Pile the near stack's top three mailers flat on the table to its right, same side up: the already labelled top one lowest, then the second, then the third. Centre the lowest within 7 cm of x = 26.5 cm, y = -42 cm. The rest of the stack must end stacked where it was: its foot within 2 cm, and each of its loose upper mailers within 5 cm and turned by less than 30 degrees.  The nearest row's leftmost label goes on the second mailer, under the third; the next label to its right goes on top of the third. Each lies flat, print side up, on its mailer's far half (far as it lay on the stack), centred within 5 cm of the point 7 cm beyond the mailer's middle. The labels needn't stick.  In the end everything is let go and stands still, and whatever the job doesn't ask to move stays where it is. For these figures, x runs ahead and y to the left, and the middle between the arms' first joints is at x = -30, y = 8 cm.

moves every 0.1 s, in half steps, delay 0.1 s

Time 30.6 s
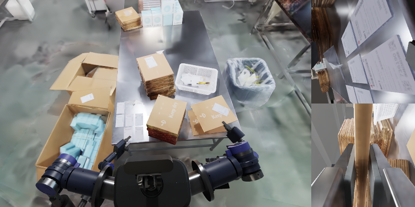C559 R625813393448500586501600500010e584794311 L432843367546547575475588460081e375782228

R461622494496526500492 L468572478508486497500
R469620496492516503492 L491566500518494491500
R481594497493510501492 L497554512520498490500
R487572498496506500492 L504546515522500491500
R494554499 L504526511513500495500
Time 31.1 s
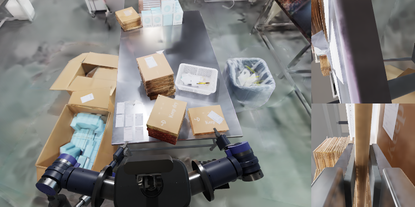C559 R617842392466504594500600496010e572792305 L427861364541535585484594469087e365783230

R499540497 L500504504e504504506
R501520498 Le510500494
R500504500
hold
hold
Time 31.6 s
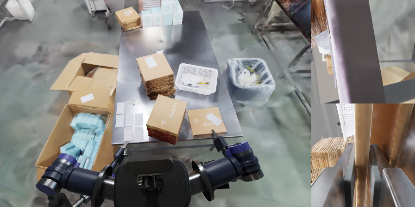C559 R616850392466505594500600495010e574793305 L427862366541530586486595473087e363785236

R502496501493496496514 L498502521
R499492502486492493508 L497504543
R499492502486490491505 L498504555
R497496501486490491500 L498504559
R496494503478484487509 L496504554
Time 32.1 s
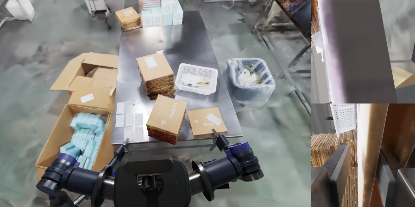C559 R616848392462515591506599486022e573793305 L427863374541531586485595473087e363788241

R496494505467478482508 L496504549
R496494503464474478509 L498502528
R497494501464472478508 L501500507
R502494477478484487500
R507496454494494495500
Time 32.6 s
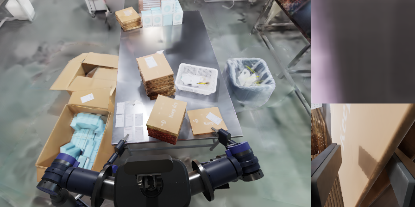C559 R615846392450546573526589462037e575793304 L426864382541530586485595473087e364791248

R506500438
R506498432
R504500460
R501500489
hold
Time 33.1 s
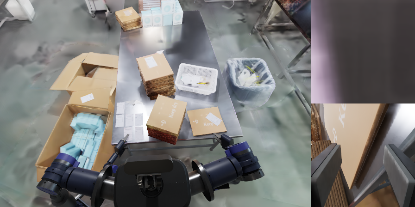C559 R617846379449549571528587460038e575794297 L426864382541530586485595473087e364791248

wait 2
L498504499
L500508500
L500512500
L500512500
L500506500
